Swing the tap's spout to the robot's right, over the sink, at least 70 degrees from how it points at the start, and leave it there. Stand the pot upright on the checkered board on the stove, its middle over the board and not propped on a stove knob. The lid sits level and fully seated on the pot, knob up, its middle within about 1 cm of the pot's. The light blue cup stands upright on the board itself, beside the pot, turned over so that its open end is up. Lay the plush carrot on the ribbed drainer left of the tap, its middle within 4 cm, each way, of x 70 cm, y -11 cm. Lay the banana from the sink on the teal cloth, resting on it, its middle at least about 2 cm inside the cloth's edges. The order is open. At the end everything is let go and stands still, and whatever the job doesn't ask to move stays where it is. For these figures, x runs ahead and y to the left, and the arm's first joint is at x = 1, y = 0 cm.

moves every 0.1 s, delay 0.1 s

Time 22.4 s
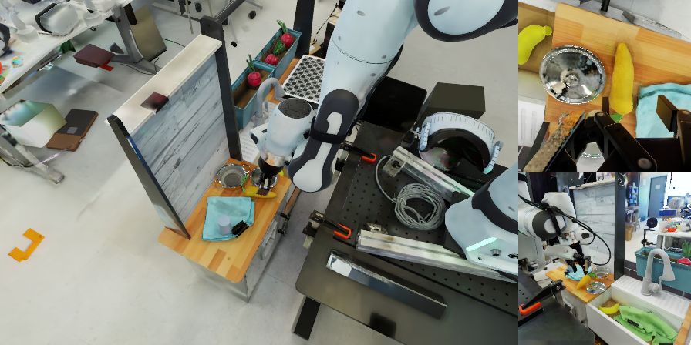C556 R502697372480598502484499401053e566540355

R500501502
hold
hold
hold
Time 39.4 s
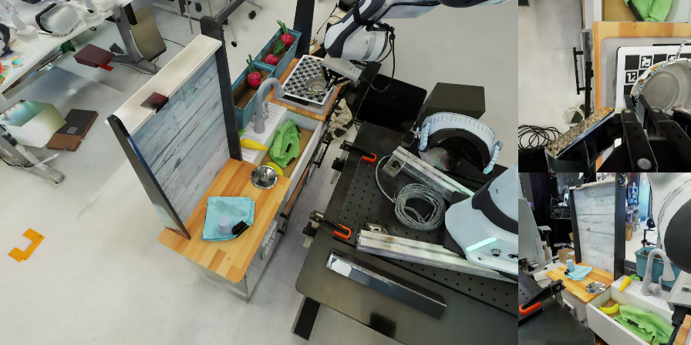C556 R570694485482598509412480542007e604554395

R495492505500496502494
R495491504499496502494
R496493503499497502494
R497495501
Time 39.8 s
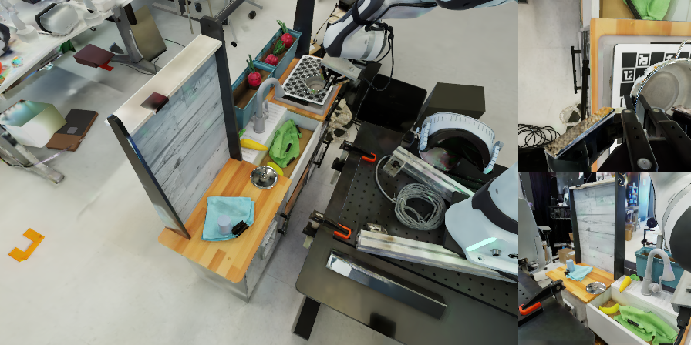C556 R569693486481598509411479540007e605555395

R499497499
R500499498
R500499498
R500499498
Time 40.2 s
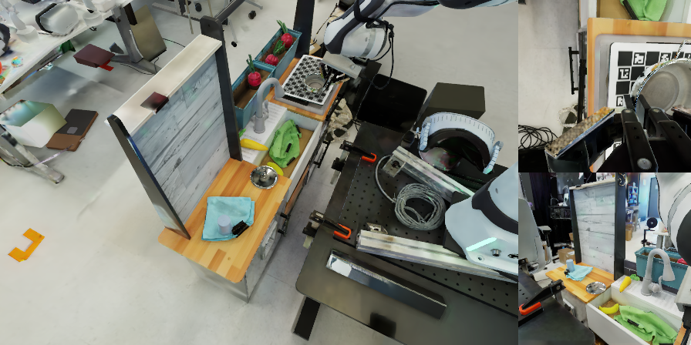C556 R568692487480598508411478539007e605555396

R500499498
R501499498
R501499498
R501499498
R501499498
R501499498
R501505499
R501512499
R501517500
R501521501
R501521503
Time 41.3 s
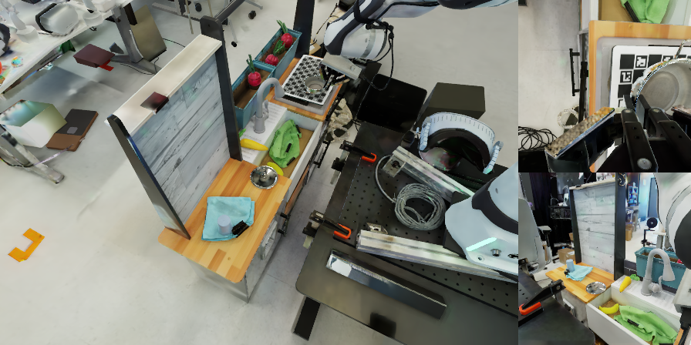C556 R568694486480598507410479539007e606555396

R500519506
R499514509
R498510511
R498508511
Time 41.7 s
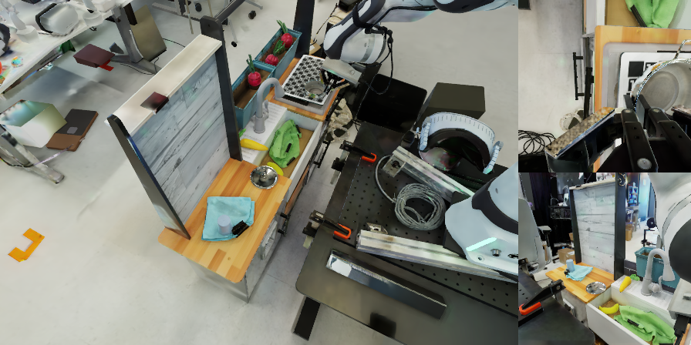C556 R569697484480598505410480539007e605557396

R498507511
R499507510503501500529
R499506507502501500529
R500504504502501500528
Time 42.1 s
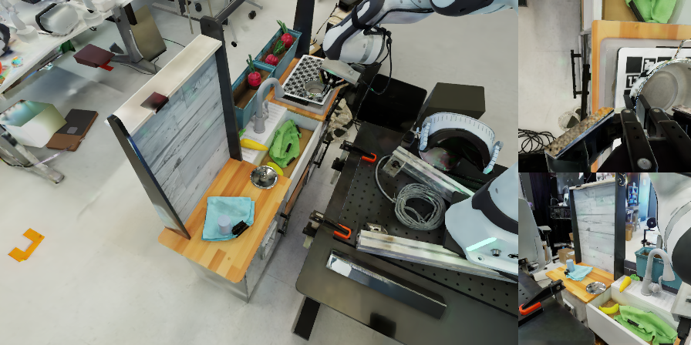C556 R569698486480598507411479539013e605559397

R500502502501500500518
R500500500500500500509
hold
R499498499
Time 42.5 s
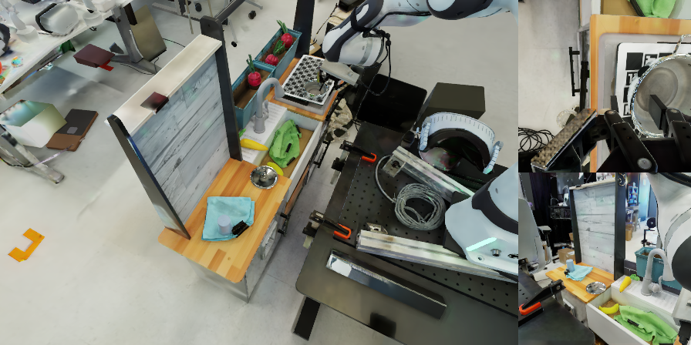C556 R569699487480598508411478539036e605560397

R500499498
R500499498
R500499498
R500499498
R500499498
R502487496
R504475495
R502459486499498499500
R500446475499495499500
R487452454498490497500
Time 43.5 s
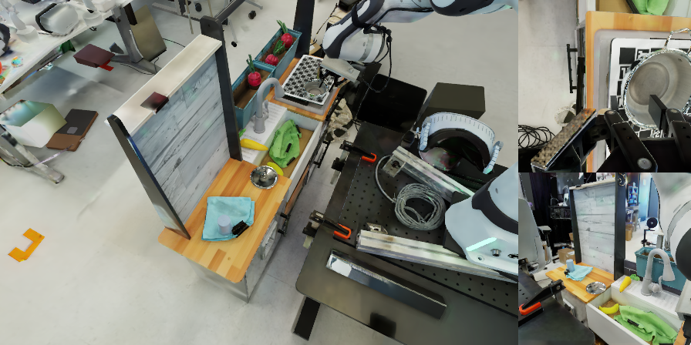C556 R568694488480597510410477538036e605557396

R475462435498485496500
R463476420498481495500
R457486413499479494500
R457492414500479494500
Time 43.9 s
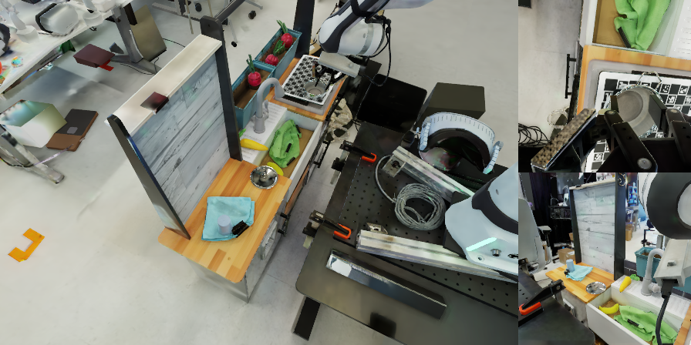C556 R559685475480598505405480526036e602545390

R459494416501478494500
R461496419502478494493
R463497422503478494493
R463499424503479494494
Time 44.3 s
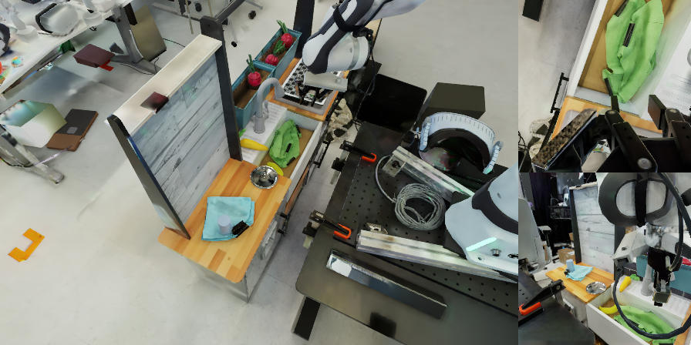C556 R542686451485599501401485504032e593539382

R464500425503479494500
R464502427503479494500
R465504429503479494500
R464505430503480495500
